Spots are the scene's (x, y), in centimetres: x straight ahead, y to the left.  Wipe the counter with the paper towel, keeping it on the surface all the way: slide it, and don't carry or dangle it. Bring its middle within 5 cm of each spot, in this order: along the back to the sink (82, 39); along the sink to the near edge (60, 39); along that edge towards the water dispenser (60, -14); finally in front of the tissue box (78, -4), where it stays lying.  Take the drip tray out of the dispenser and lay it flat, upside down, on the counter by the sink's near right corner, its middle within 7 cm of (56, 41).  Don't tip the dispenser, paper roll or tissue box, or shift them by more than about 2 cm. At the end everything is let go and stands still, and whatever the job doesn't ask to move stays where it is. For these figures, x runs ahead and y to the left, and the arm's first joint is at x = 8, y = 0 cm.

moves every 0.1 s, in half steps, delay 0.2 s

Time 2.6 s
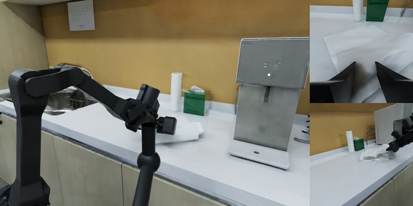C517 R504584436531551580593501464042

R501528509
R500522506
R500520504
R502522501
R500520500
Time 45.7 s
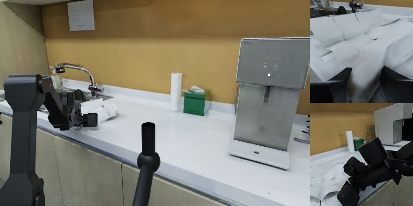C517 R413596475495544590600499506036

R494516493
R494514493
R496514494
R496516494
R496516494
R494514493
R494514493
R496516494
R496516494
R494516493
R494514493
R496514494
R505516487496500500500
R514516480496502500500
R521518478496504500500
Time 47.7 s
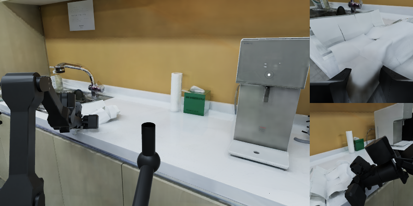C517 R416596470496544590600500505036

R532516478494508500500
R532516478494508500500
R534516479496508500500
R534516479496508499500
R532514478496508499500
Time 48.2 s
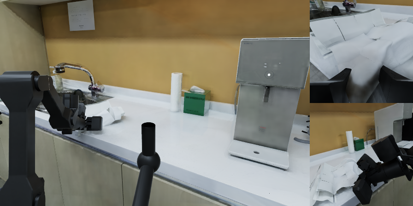C517 R422596466500545590600500500036

R533516476496506500500
R535516477496508500500
R532516478494508500500
R530514477494508498500
R532516478496506499500
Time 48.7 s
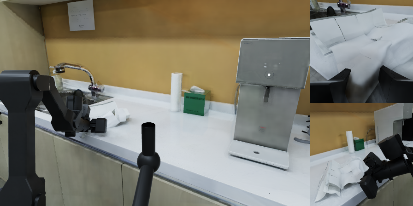C517 R429596462504544590600500496036

R532516478496506500500
R533516476496508500500
R531516475494508500500
R533516476494508500500
R533516476494508500500
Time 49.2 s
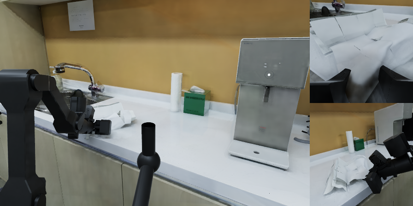C517 R435596459508544589600500491036

R533516476496508499500
R530516477496508499500
R533516476496508500500
R533516476494508500500
R533514476494508500500
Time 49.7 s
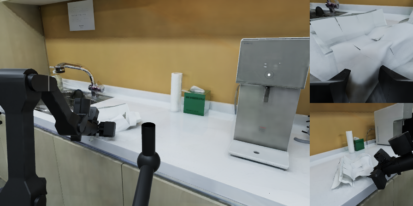C517 R442596455512544589599500487036

R531516475494508500500
R533516476496508500500
R533516476496508500500
R531516475496508500500
R531516475496508500500
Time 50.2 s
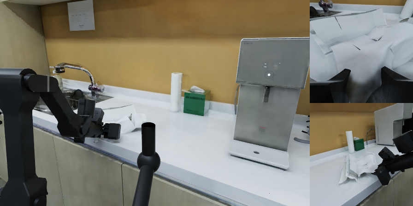C517 R448596451516544588598500482036

R531514475496508500500
R531514475494508500500
R531514475494508500500
R531514475496508500500
R531514475496508500500
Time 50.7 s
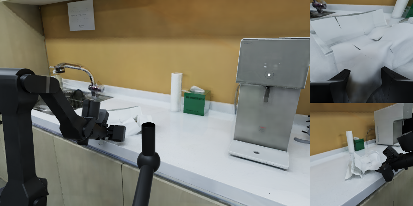C517 R455596447521544587597500477036

R529514475496508500500
R530512477496508500500
R529514475495508502500
R531512475495508502500
R531514475496508500500
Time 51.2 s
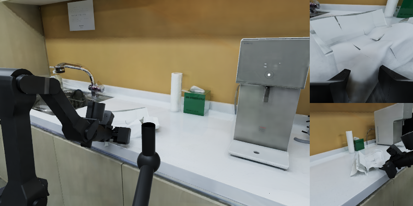C517 R461596443525544586596500473036

R531514475496508500500
R529514475496508500500
R528512477496508500500
R529514475496508500500
R531512475497508501500
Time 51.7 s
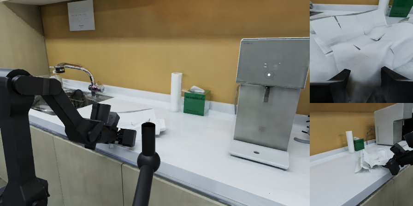C517 R468596439529544585595500468036

R531512475495508502500
R529510475495508502500
R531510475496508500500
R528512477497508501500
R528510477497508501500
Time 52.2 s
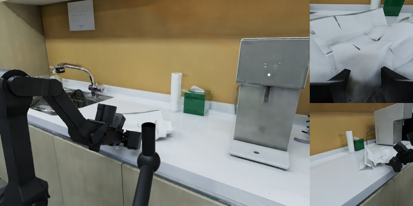C517 R474596434532545583593500464036

R528512477496508500500
R529512475496508500500
R528510477497508501500
R528512477497508503500
R528510477497508503500
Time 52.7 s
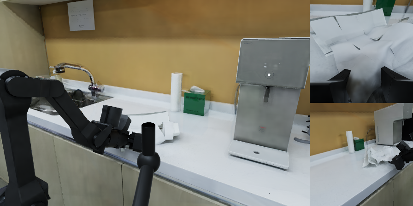C517 R481596430536544582591500460036

R528510477496508500500
R528508477496508500500
R529510475496508500500
R531508475497508501500
R531508475497508501500
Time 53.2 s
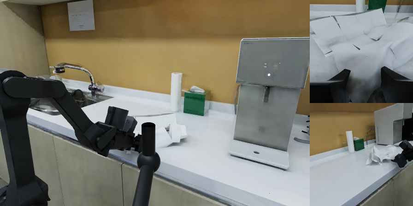C517 R487596426540544580589499455036

R528508478497508501500
R528510477497508503500
R528510477497508503500
R528510477497508501500
R526510478497508501500
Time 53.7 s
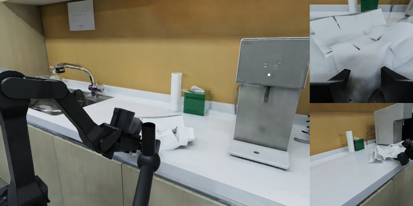C517 R493596422544545578587500451036

R528510477497508501500
R530508477497508503500
R528510477497508503500
R528508477497508501500
R518510481497506501500
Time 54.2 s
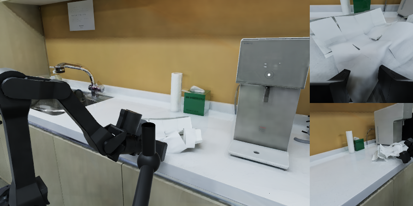C517 R500596418547545576585500447036

R517510483496506500500
R520508482497506501500
R522508481497508503500
R521510480497508503500
R519508484497506501500
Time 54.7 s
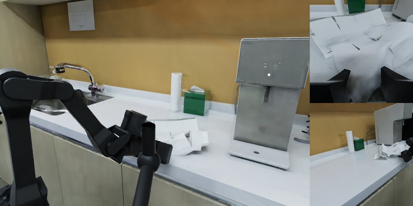C517 R504596415550545574583500445036

R517508483497506501500
R517508485497506501500
R516508487497506501500
R514508486
R514508486
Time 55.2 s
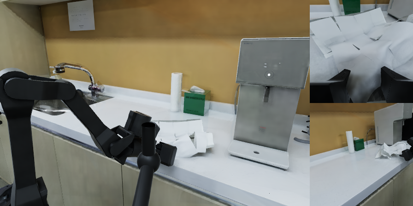C517 R508596413552545573582500442036

R511508487
R511508489497504503500
R509508488497506503500
R511508487
R511508487
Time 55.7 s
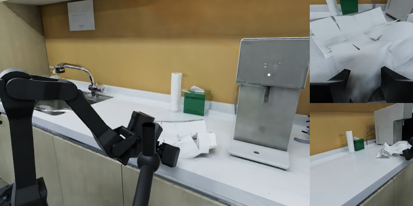C517 R510596411552545572581500441036

R509508488
R509508488
R511508487497506501500
R508508490
R508508490
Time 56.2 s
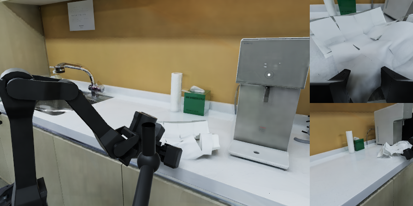C517 R512596410553545571580500440036

R509508488
R508508490
R505508491
R503508493
R502508494
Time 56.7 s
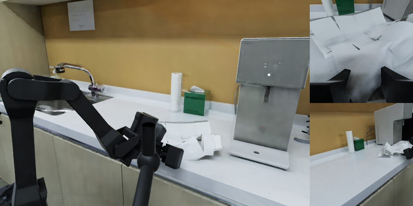C517 R513596409554545571580500439036

R503508493
R503508493
R503508493
R503508493
R500510494
R503508493
R502508494
R502508494
R502508494
R502508494
R502508494
R502508494
R500508494
R500508494
R500510494
R500510494
R500510494
R500508494
R502508505
R504510517497500501500
R505506526499498502500
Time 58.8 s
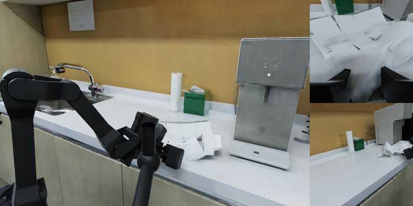C517 R514596409555546570579499439036

R504504529
R501504530499496502500
R499506530499494502500
R499506530499494502500
R499504532499494502500
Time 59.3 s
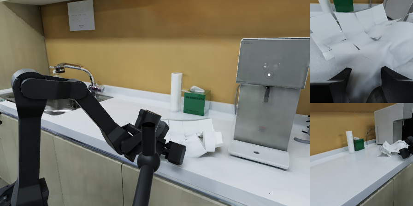C517 R516596414555546570579498439036

R499506532499494504500
R499508530499496504500
R499506532499496502500
R497508531499494502500
R497508531499494502500
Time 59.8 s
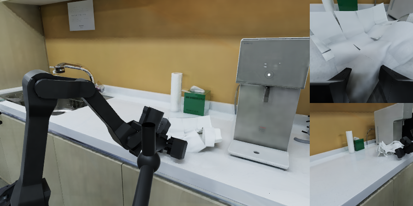C517 R517596422552546572581499442036

R499508532497494503500
R499508532497494503500
R499510532499494504500
R497510531
R497508531499494502500
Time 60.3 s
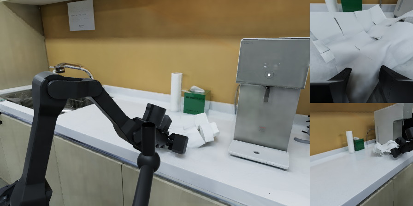C517 R518596429549546573583499445036

R497508531497494501500
R499508532499494502500
R497508531499494504500
R497510531499494504500
R499508530
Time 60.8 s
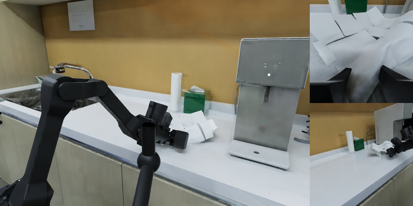C517 R519596437547546575585499448036

R499508532497496501500
R499508532497494501500
R499508532499494502500
R497508529
R498508527499496502500
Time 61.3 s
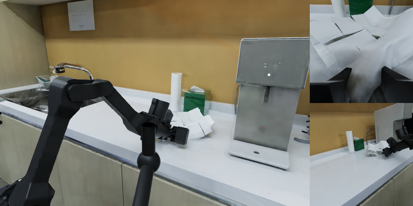C517 R520596444544546577587499451036

R499508525497496503500
R497508525497496503500
R498510523497496503500
R499510519499496502500
R498510516
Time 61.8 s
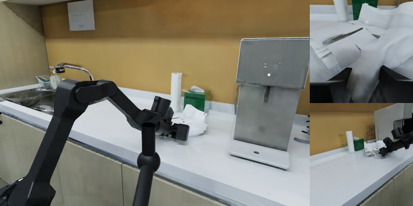C517 R521596450541547578589499453036

R496508516
R496508516497496501500
R496508511
R496510509
R496508509
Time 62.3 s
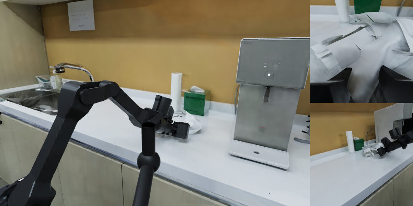C517 R521596454540547579589499455036

R496508511
R498510510499498502500
R496508511
R496510509
R496510509497496501500
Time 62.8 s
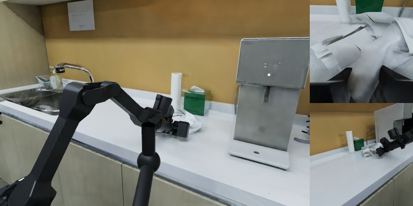C517 R521596456539546579590499456036

R496510509
R496508509
R496508509
R496508511
R498510510
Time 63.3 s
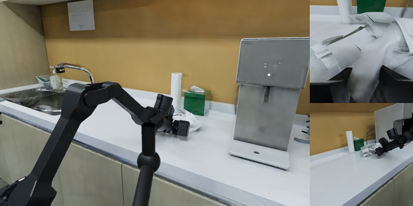C517 R521596458538547580590499457036

R497508507
R496508505
R495508502
R497510501
R496510500
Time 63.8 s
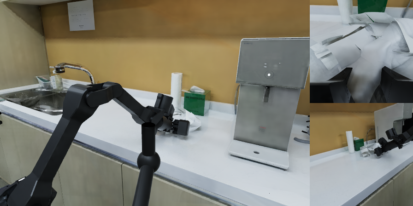C517 R522596460538547580591499458036

R496508500
R496510500
R496510500
R496510500
R496510500
R496510500
R496510500
R496510500
R496510500
R496498500
R497484501
R497478501
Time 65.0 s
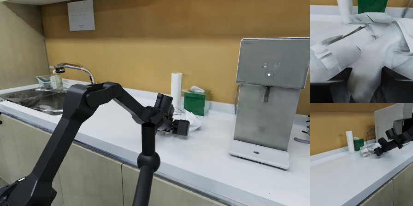C517 R522596460538547580591499458036

R494474498
R494470493
R493468491
R495466492
R495464492
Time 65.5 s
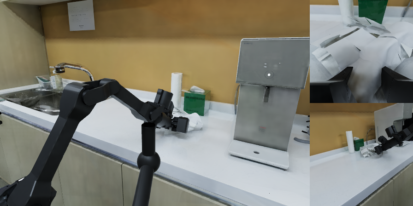C517 R520593459536550579591500458036

R498470493
R498468495503498499534
R499464491503500499534
R497458490503500497521
R497458492
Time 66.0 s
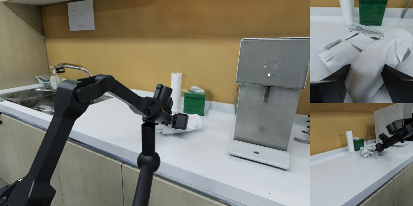C517 R519588457535551578591501458060

R498468493
R498478499
R502486501
R501486503
R499484502
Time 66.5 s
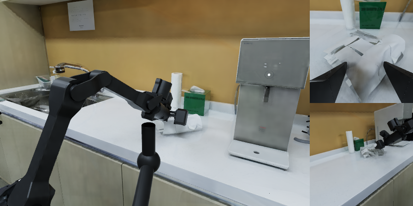C517 R518583455536551578591501458070

R501486503
R501488503
R502490501
R502494501
R499496502
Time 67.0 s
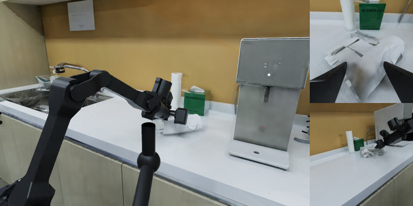C517 R518582455536550579591501458070

hold
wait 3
R503508508500500500466
R507514516500500500466
R509520521500500500480
R507518516
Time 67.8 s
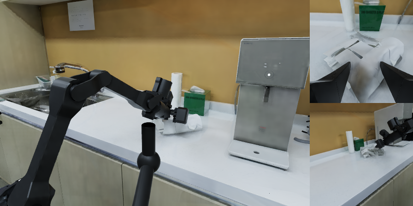C517 R519582456536549579591500458045

R505520510500500500506
R503526508
R505528508
R502524507
R501524503
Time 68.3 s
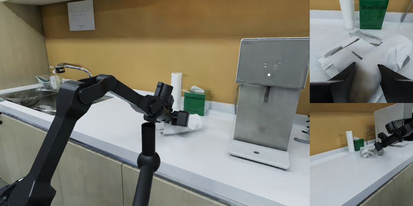C517 R520587459536549579591500459035

R502526501
R500534500
R501528498
R501528498
R498530499
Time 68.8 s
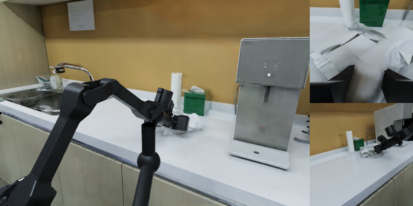C517 R521592460536548580591500459035

R496536499
R499536497
R499532497
R499528497
R502524501496500505500
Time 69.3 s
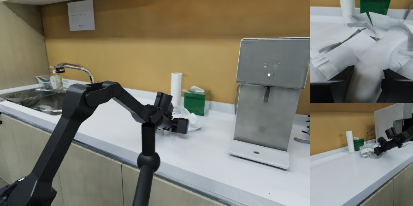C517 R520594461536546581591499459035

R505522504496500505500
R509520504
R507518505
R507522503
R506520502
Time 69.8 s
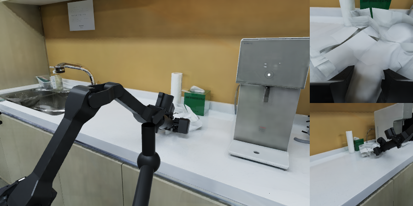C517 R522595463536546581592500460035

R506520502
R506522502
R506522502
R506520500
R506520502
